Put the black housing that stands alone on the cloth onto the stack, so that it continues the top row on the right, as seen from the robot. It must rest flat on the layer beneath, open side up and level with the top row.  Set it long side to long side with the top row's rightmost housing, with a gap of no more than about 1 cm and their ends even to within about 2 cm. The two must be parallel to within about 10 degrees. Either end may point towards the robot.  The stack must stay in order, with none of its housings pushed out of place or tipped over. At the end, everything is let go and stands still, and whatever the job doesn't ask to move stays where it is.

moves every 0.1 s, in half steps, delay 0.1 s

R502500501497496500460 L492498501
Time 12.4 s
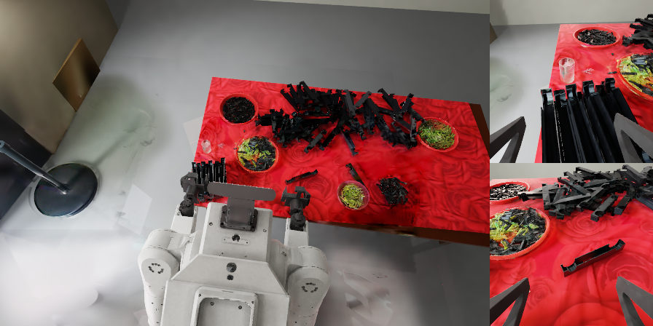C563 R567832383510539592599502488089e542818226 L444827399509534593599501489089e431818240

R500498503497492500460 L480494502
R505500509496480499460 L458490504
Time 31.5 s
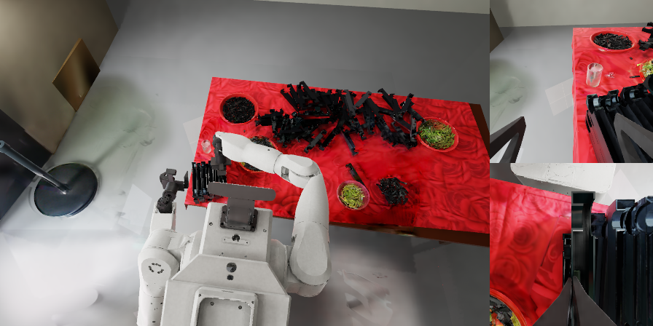C563 R474838403504592460400501491002e562765369 L420822401509534594599501490089e419817242

R494500498
R498502499
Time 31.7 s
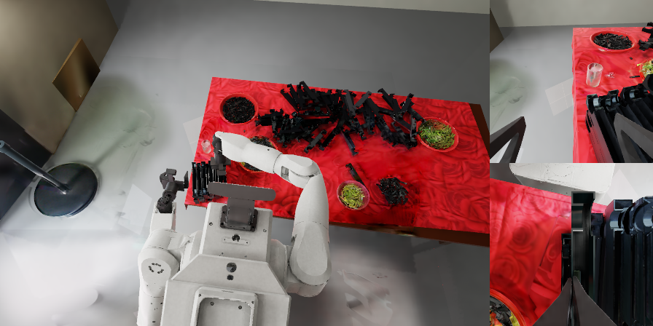C563 R474838403504592460400500491002e562765369 L420822401509534594599501490089e419817242

hold
hold
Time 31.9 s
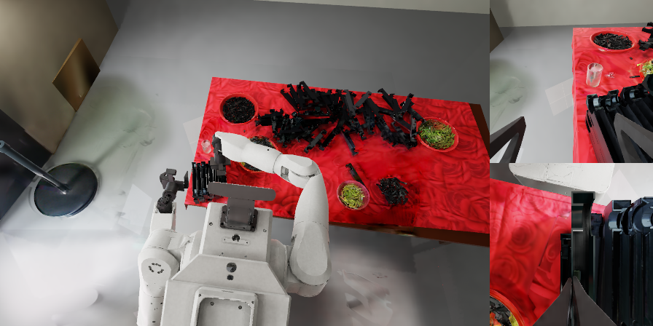C563 R473838403504592460400500491002e562765369 L420822401509534594599501490089e419817242

hold
R493504499
R488508498
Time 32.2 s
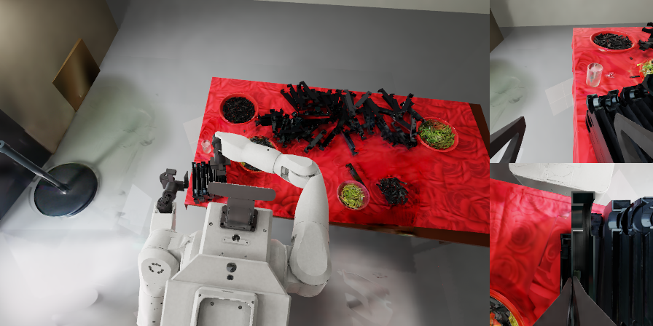C563 R473838403503592460400500491002e561765369 L420822401509534594599501490089e419817242

R481514498
R477518497
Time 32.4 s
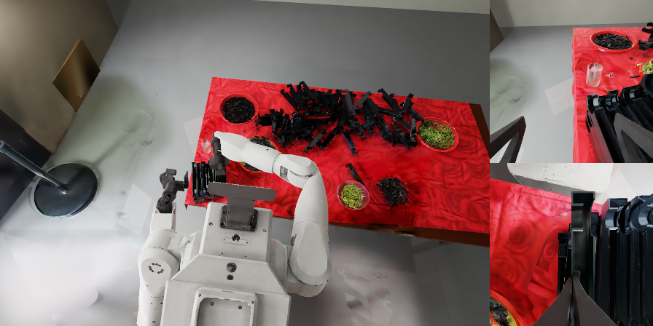C563 R472838403503592460400500492002e560765369 L420822401509534594599501490089e419817242

R478522495
R482522493
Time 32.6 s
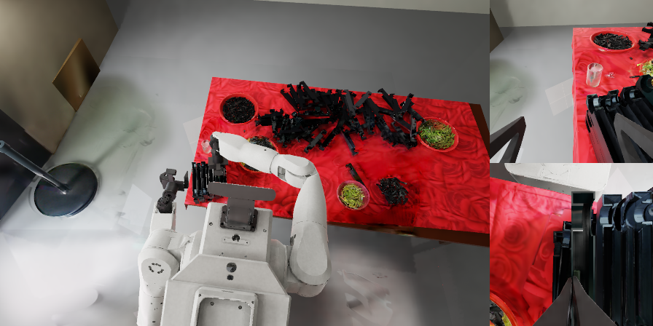C563 R469840403503592460400500492002e557766369 L420822401509534594599501490089e419817242

R488518495
R494516498
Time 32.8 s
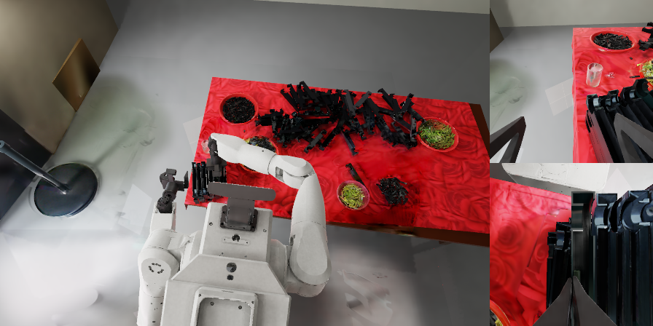C563 R468842402503592460400500492002e556767369 L420822401509534594599501490089e419817242

R497512500
R500510500
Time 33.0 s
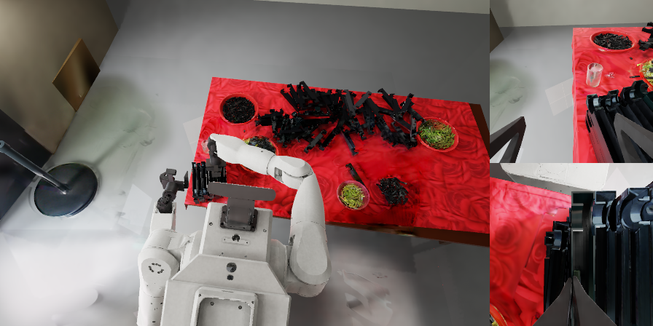C563 R467843403503592460400500492002e555767368 L420822401509534594599501490089e419817242

R500506497
hold
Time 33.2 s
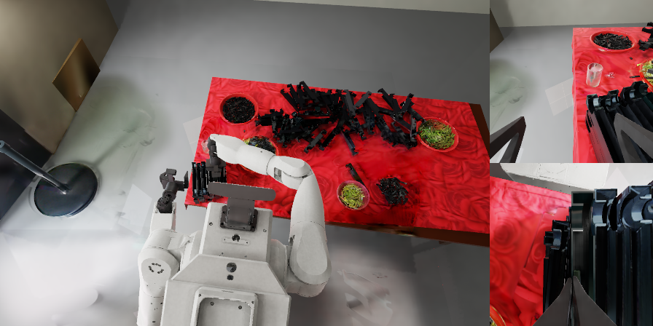C563 R467843403503592460400500492002e555768368 L420822401509534594599501490089e419817242

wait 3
R503506500
R504508501
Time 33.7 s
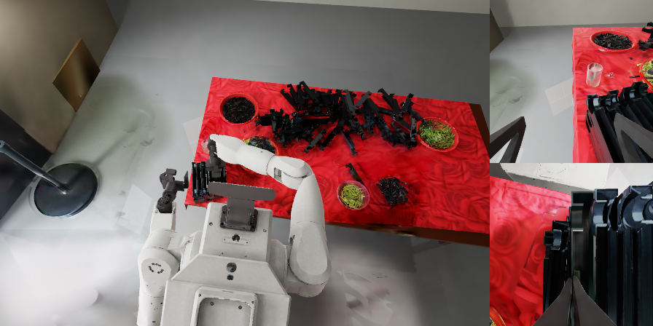C563 R467844402503592460400500492002e555768368 L420822401509534594599501490089e419817242

R503508500
R504508501
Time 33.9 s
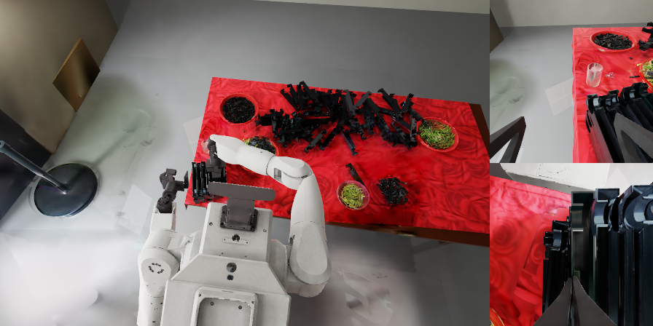C563 R467844402503592460400500492002e555768368 L420822401509534594599501490089e419817242

R504504501
hold
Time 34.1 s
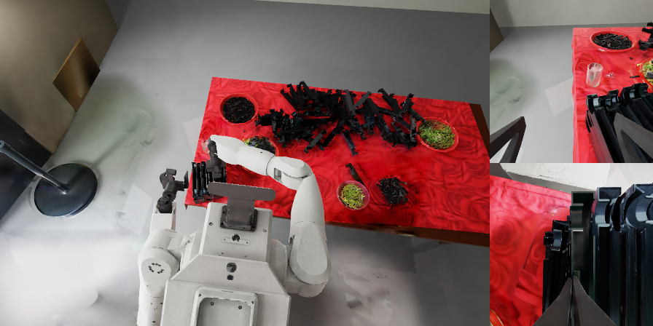C563 R468845402503592460400500492002e555768368 L420822401509534594599501490089e419817242

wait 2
R502502501500500500514
R500502500500500500511
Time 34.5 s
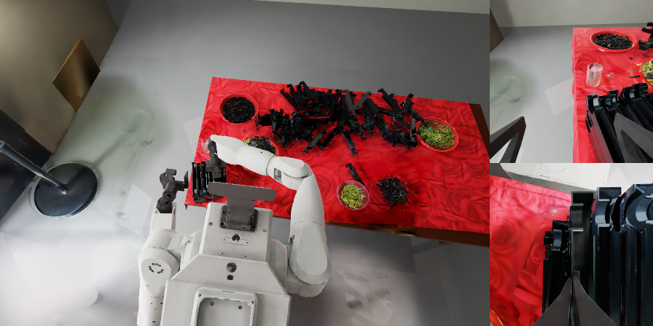C563 R468845402503592460400500492004e555768368 L420822401509534594599501490089e419817242

R500502500500500500507
hold
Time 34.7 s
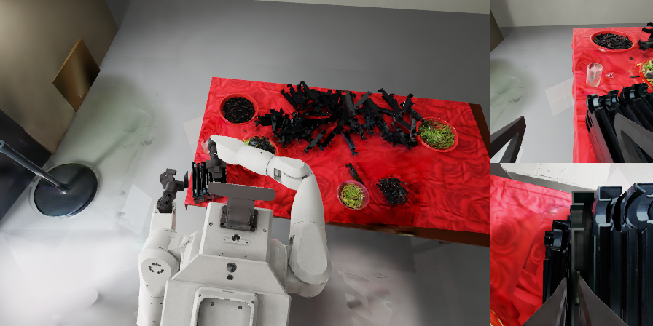C563 R468845402503592460400500492012e555768368 L420822401509534594599501490089e419817242

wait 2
R502490501
R502482504
R505460509
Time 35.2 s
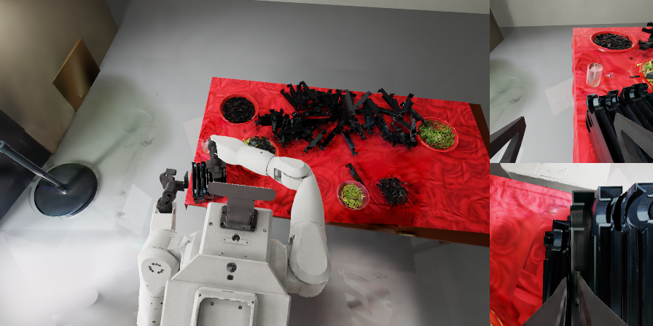C563 R468845402503592460400500492012e555768368 L420822401509534594599501490089e419817242

R507440514
R520432526
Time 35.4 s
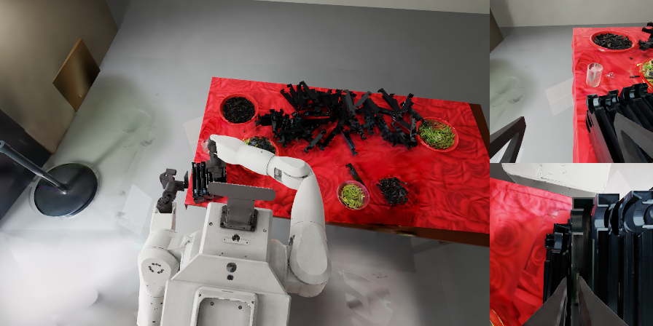C563 R468840402503591459400499490012e556766369 L420822401509534594599501490089e419817242

R532438534
R537460528
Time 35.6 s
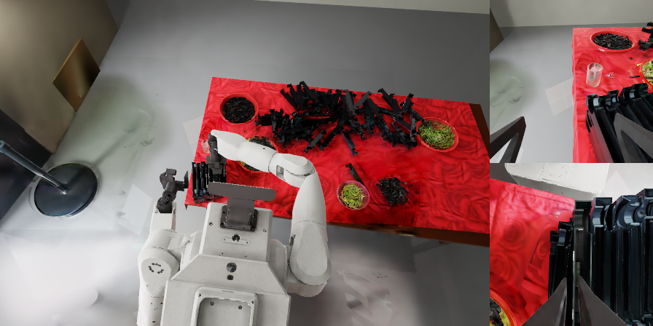C563 R469835404503592460400499491012e557764370 L420822401509534594599501490089e419817242

R535476521e525466510
R521488509e515474507
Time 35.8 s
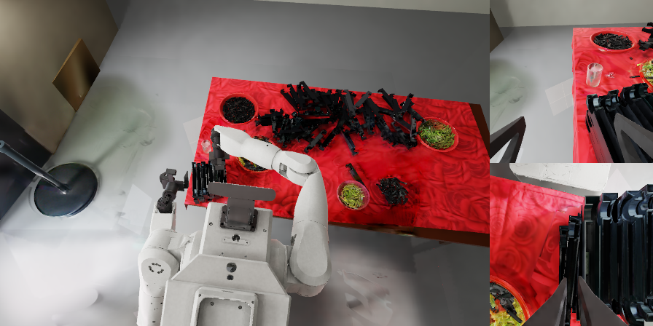C563 R473832407503592460400500492012e560761371 L420822401509534594599501490089e419817242

R507494504
R499492504
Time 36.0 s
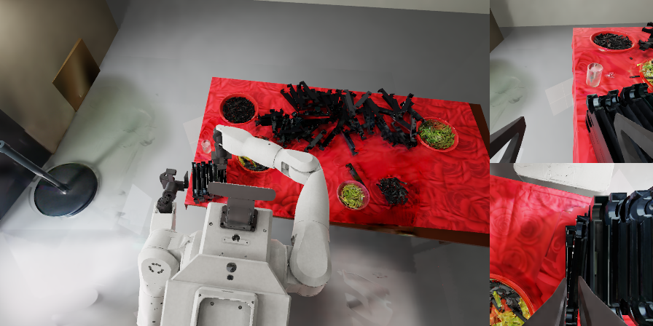C563 R475832408504592460400501492012e561759371 L420822401509534594599501490089e419817242

R499496502
R500496500
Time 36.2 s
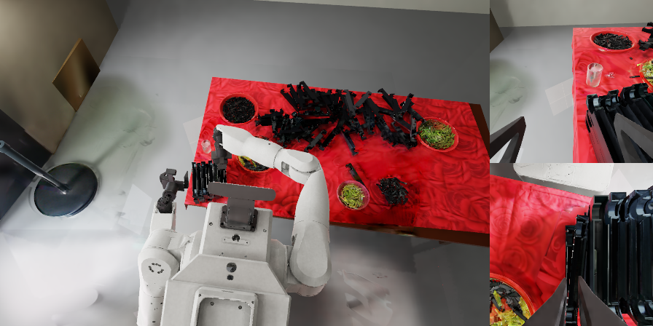C563 R475831408504592460400500492012e561759371 L420822401509534594599501490089e419817242

R498496499
R499496502
hold
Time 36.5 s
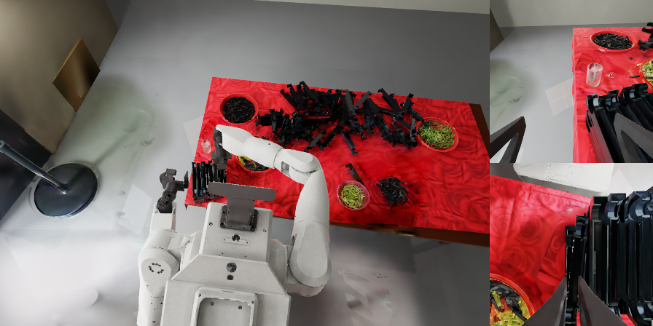C563 R475831407504592460400500491012e561759371 L420822401509534594599501490089e419817242

hold
hold
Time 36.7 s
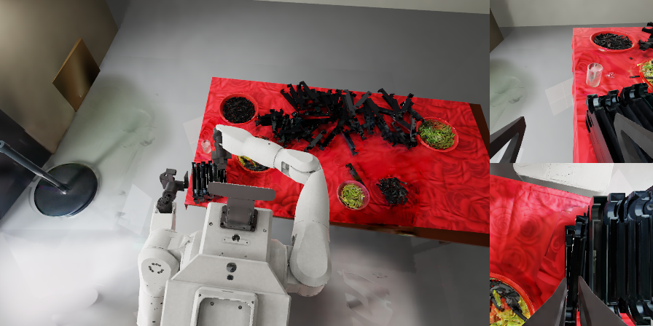C563 R475831408504592460400500491012e561759371 L420822401509534594599501490089e419817242

hold
hold
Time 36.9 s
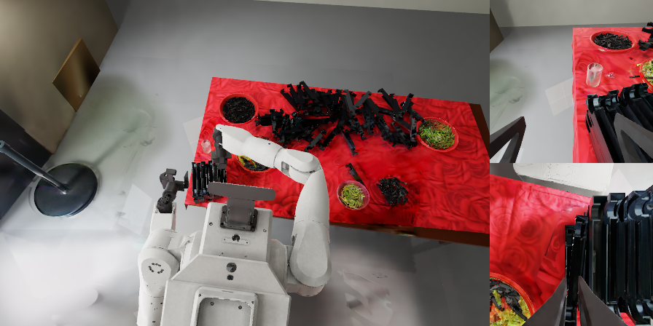C563 R475831408504592460400500491012e561759371 L420822401509534594599501490089e419817242

hold
hold
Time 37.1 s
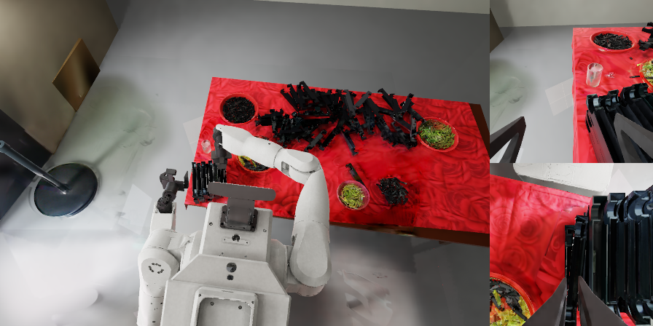C563 R475831408504592460400500491012e561759371 L420822401509534594599501490089e419817242

hold
hold
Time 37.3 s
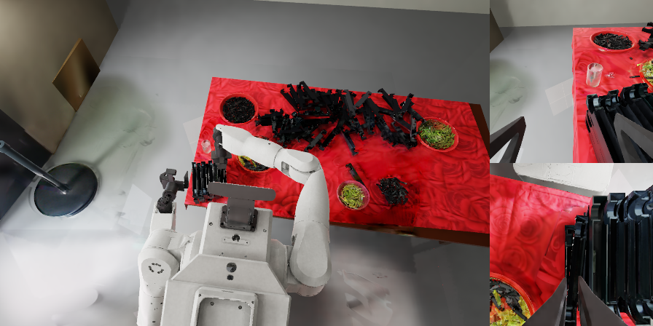C563 R475831408504592460400500491012e561759371 L420822401509534594599501490089e419817242

hold
hold
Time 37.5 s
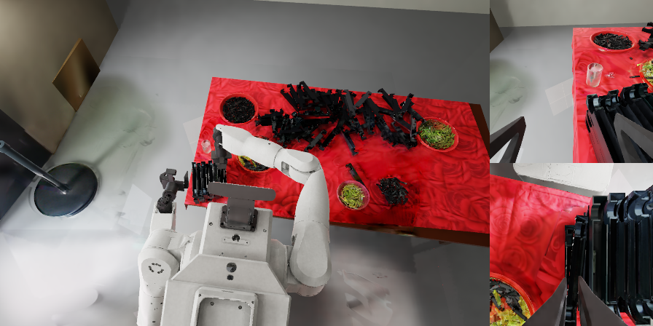C563 R475831408504592460400500491012e561759371 L420822401509534594599501490089e419817242

hold
hold
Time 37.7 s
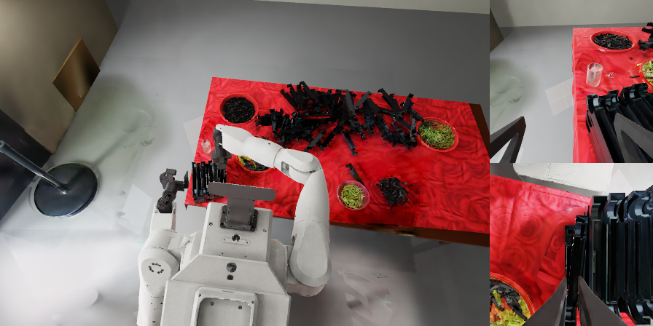C563 R475831408504592460400500491012e561759371 L420822401509534594599501490089e419817242

hold
hold
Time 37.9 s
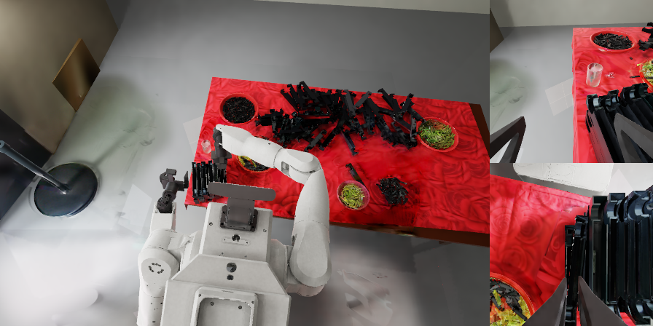C563 R475831408504592460400500491012e561759371 L420822401509534594599501490089e419817242

done
